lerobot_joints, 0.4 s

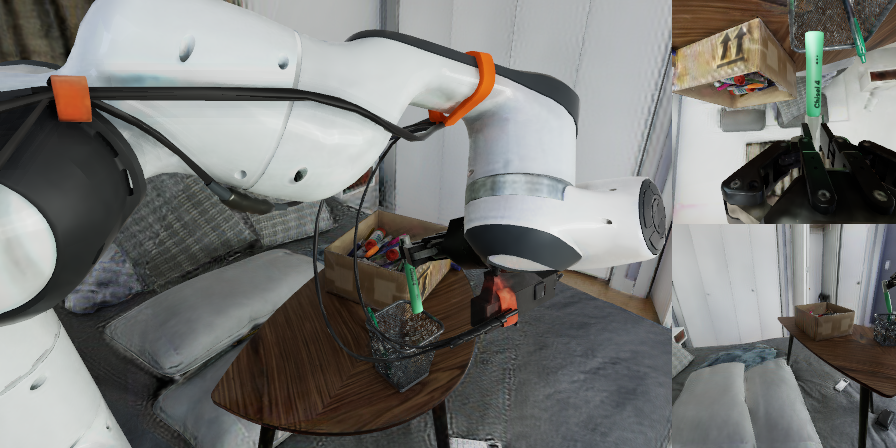R joints -12 -7 -23 -122 55 92 -116, 493 -77 225, 29 81 -51, -93 36 5, 17. Camera -56 -337 581, 72 53 -46, 58 -81 -3
{"j1.pos": -12.1, "j2.pos": -7.1, "j3.pos": -22.8, "j4.pos": -121.9, "j5.pos": 55.2, "j6.pos": 91.7, "j7.pos": -115.6, "grip.pos": 19}

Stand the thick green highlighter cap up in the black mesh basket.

{"j1.pos": -13.2, "j2.pos": -6.3, "j3.pos": -25.4, "j4.pos": -123.3, "j5.pos": 58.1, "j6.pos": 85.8, "j7.pos": -123.6, "grip.pos": 0}
